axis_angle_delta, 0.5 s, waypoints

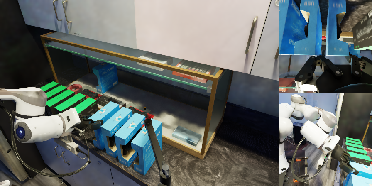R 445 -268 176, 74 -44 -50, 51 86 -2, 68. Camera -252 -552 793, 83 8 -56, 6 -100 -6

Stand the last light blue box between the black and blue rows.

position: -0.4 1.3 4.1; rotation: 0.72 0.68 -0.15 3.3; gripper: 6.8
